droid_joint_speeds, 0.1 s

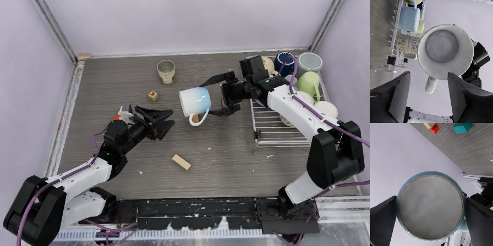R joints 21 89 69 -30 -34 96, 323 -45 227, 30 72 -63, -77 -21 -61, 83. L joints -27 63 16 40 15 -97, 267 80 208, 73 -67 -12, 19 4 98, 50. Camera -178 0 942, 50 3 -87, -1 -100 -5

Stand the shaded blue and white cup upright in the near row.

[-0.01, 0.01, 0.01, -0.01, -0.01, -0.05, 0.54, 0.01, 0.00, -0.01, 0.03, 0.00, 0.01, 0.44]
